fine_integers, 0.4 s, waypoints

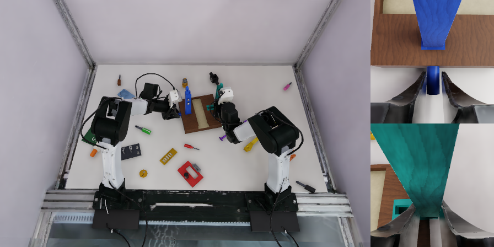R 449 -113 62, 95 17 -25, 18 -98 1, 24. L 409 79 33, 18 -85 -50, -97 -22 4, 16. Camera -185 27 990, 49 1 -87, 1 -100 -1
44855,-11272,6218,-23989,-2292,-18583,2400,40948,7879,3336,17903,-13939,10028,1630

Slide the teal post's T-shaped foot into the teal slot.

44549,-10222,6011,-23723,-2337,-18421,18,41076,7488,3624,17639,-14116,10181,0
